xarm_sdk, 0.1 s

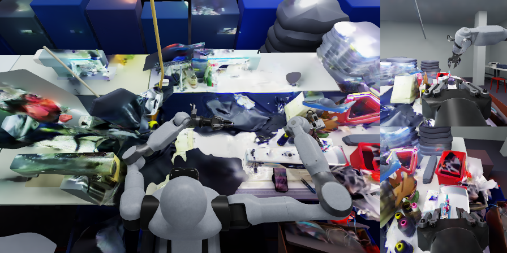R 373 -745 322, 3 -75 -66, -100 -8 4, 39. L 485 -265 345, -17 -98 7, -98 17 4, 19. Camera -144 -17 1298, 54 0 -84, -1 -100 0
right.set_servo_cartesian([372.7, -745.0, 322.1, 176.2, -48.3, -82.4])
right.set_gripper_position(370)
left.set_servo_cartesian([484.5, -264.9, 345.2, 31.1, -85.5, 49.1])
left.set_gripper_position(182)

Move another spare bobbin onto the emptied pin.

right.set_servo_cartesian([374.7, -766.5, 303.1, 176.4, -48.4, -82.5])
right.set_gripper_position(377)
left.set_servo_cartesian([484.6, -264.7, 345.3, 30.9, -85.4, 49.3])
left.set_gripper_position(93)
